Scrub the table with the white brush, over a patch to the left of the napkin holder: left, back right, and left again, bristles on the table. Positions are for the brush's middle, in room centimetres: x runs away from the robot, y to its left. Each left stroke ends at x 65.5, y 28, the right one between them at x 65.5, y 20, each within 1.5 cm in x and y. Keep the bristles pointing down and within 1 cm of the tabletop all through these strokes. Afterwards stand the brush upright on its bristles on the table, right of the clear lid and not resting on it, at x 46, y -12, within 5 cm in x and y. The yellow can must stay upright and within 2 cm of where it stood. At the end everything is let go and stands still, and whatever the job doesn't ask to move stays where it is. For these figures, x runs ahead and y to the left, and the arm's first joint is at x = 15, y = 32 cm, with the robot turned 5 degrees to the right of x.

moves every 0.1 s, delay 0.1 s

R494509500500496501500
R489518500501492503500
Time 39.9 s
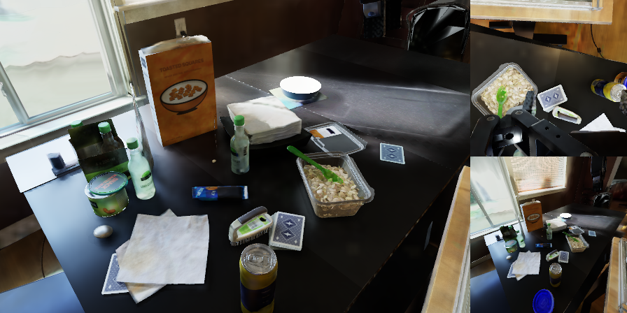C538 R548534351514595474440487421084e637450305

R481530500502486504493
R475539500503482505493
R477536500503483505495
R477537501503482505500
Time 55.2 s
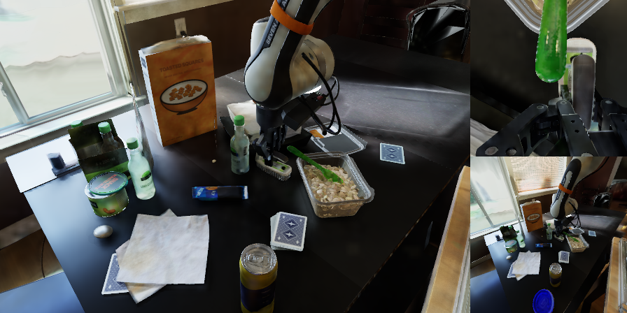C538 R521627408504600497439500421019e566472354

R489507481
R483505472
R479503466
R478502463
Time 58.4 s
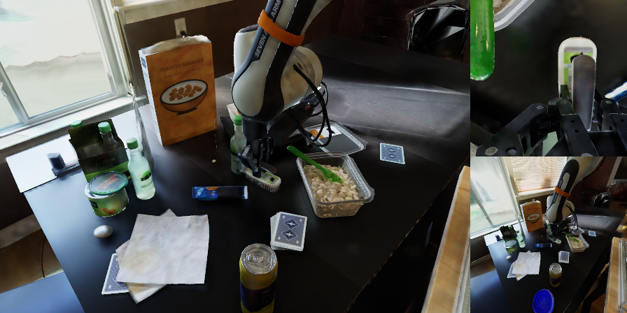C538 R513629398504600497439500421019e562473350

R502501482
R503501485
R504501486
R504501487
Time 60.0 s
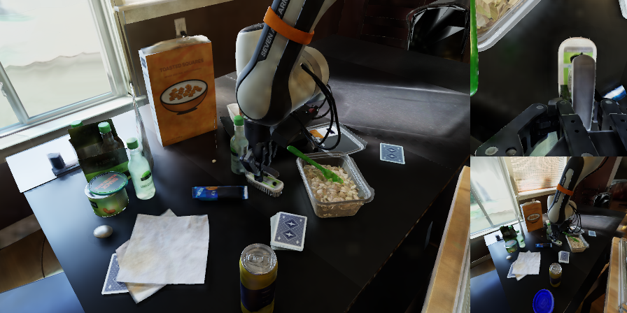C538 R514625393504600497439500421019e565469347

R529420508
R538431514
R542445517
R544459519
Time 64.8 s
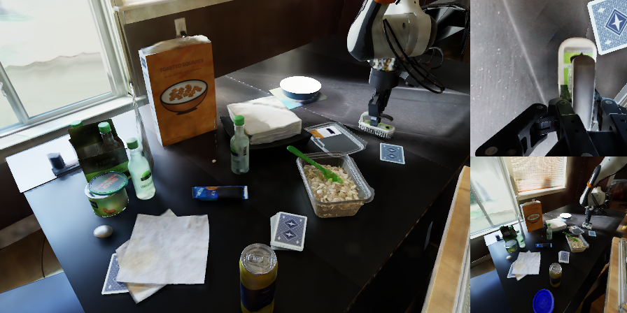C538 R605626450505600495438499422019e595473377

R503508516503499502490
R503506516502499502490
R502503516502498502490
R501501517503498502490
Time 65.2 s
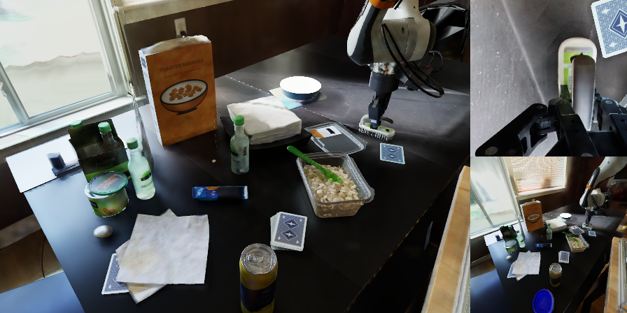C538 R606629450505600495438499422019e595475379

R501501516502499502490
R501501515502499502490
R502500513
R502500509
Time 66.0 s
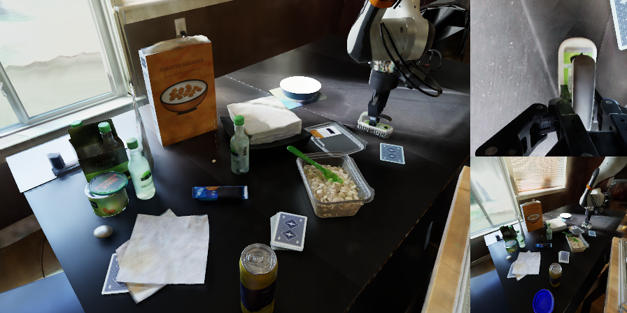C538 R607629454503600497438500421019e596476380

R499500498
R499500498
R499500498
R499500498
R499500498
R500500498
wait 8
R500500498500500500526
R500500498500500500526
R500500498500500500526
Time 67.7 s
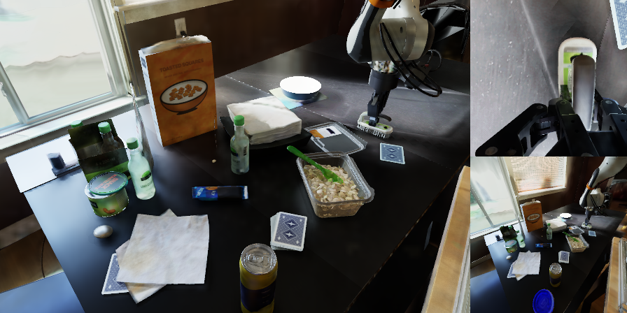C538 R606629454503600497439499421023e595476380

R500499500500500500518
R501498502501500500508
R501498503
R501498504
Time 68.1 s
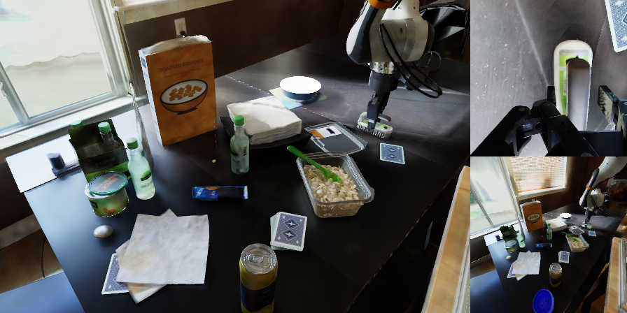C538 R606629453503600496439499421046e595476380

R501498503
R501498502
R500498502
R500498501
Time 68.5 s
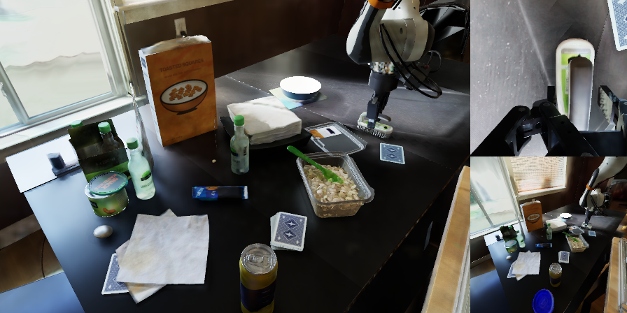C538 R606629453503600497439500421046e595476380

hold
R500490500
R500481500
R501468500500500500518
R501457497499500500518
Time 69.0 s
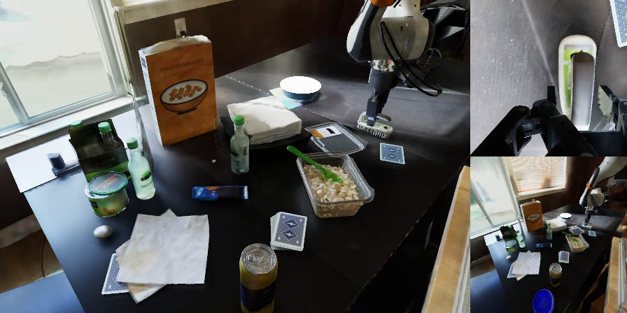C538 R606628454503600498438500421046e596476380

R501447493497499500533
R500440490497499499524
R501441488497500499518
R501444487497501499509
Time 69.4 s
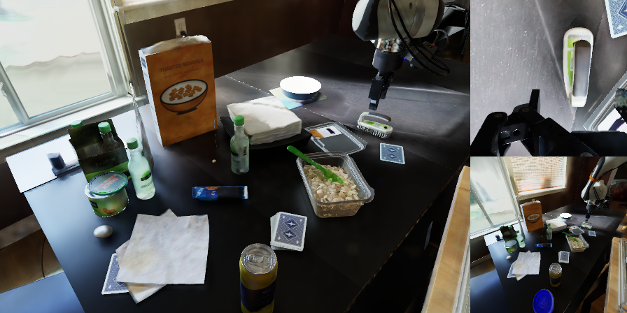C538 R606613457502600500439501421079e597468372

R501463486496501499500
R502479487496501498500
R503493488496501498500
R504500490497500497500
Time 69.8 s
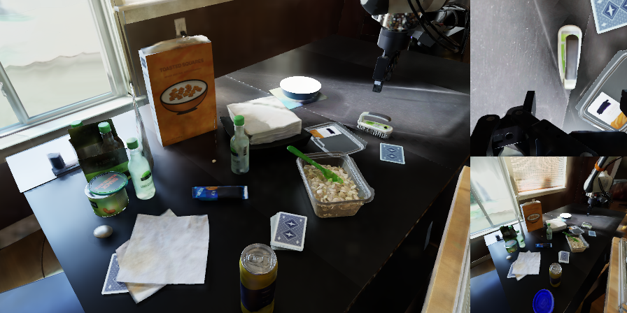C538 R605601456501600500439500421084e600461365

R504501491497500497500
R503500493497500497500
R502499495497500498500
R501498497
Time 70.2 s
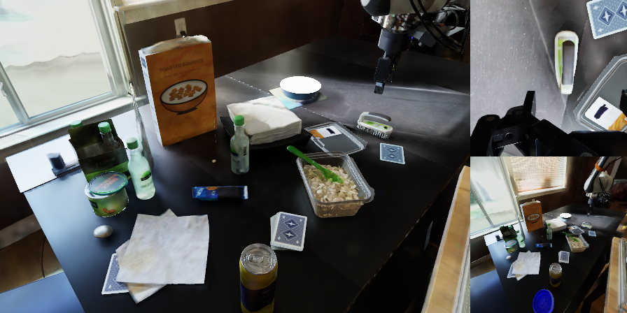C538 R606602454502600498439500421084e600461365

R501498500
R501498501
R500498502
R499499502
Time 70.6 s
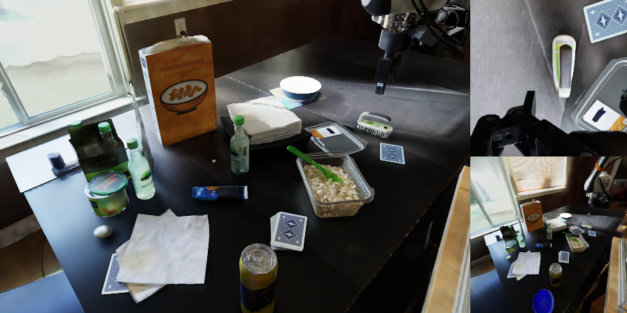C538 R606601453503600497439499421084e600461364

R499499502
hold
hold
hold
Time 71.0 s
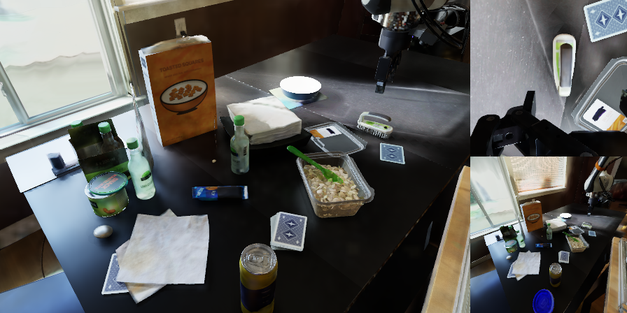C538 R606601454503600497439499421084e600461364

hold
hold
hold
hold
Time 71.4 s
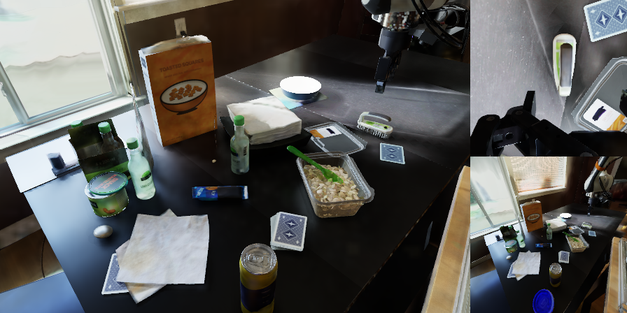C538 R606601454503600497439499421084e600461364

hold
hold
hold
hold
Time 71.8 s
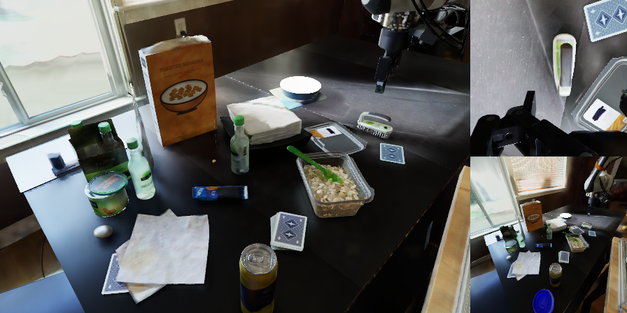C538 R606601454503600497439499421084e600461364

hold
hold
hold
hold
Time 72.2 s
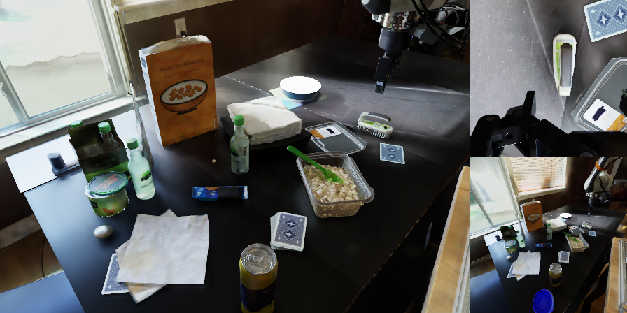C538 R606601454503600497439499421084e600461364

done
